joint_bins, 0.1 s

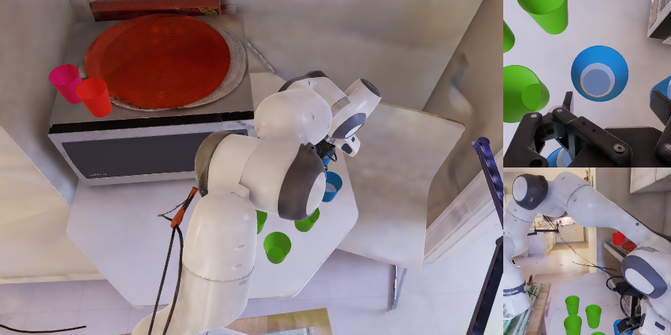R joints -23 39 -17 -93 30 104 29, 512 -287 112, -9 48 -87, 99 15 -2, 87. Camera -96 -73 1093, 54 -7 -84, -13 -99 0

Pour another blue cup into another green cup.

129 128 128 127 137 135 143 255
